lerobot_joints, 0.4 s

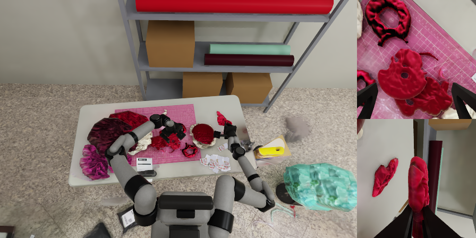R joints 2 58 -13 -114 -40 11 -8, 553 -285 130, 93 14 -35, 35 2 94, 10. L joints -62 35 -66 -86 -5 -4 -80, 442 62 147, -23 -16 -96, -73 68 6, 89. Camera -91 24 1344, 49 1 -87, 2 -100 0
{"right_j1.pos": 2.3, "right_j2.pos": 57.7, "right_j3.pos": -12.9, "right_j4.pos": -114.0, "right_j5.pos": -39.5, "right_j6.pos": 11.0, "right_j7.pos": -8.3, "right_grip.pos": 11, "left_j1.pos": -62.0, "left_j2.pos": 34.6, "left_j3.pos": -66.4, "left_j4.pos": -86.0, "left_j5.pos": -5.1, "left_j6.pos": -4.5, "left_j7.pos": -79.5, "left_grip.pos": 99}

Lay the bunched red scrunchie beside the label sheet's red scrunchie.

{"right_j1.pos": -2.1, "right_j2.pos": 52.7, "right_j3.pos": -12.4, "right_j4.pos": -106.0, "right_j5.pos": -40.1, "right_j6.pos": 13.8, "right_j7.pos": -11.1, "right_grip.pos": 3, "left_j1.pos": -60.6, "left_j2.pos": 32.9, "left_j3.pos": -66.0, "left_j4.pos": -83.4, "left_j5.pos": -8.5, "left_j6.pos": -11.8, "left_j7.pos": -79.0, "left_grip.pos": 100}
